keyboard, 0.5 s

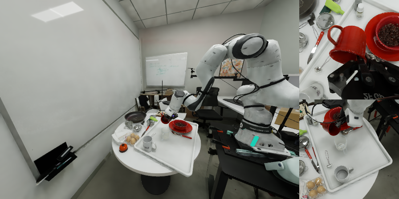R 181 412 738, -6 87 49, 100 7 1, 10. Camera 585, -1 26 97, 100 3 0

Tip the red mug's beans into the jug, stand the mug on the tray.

> d1 r1 w1 x10
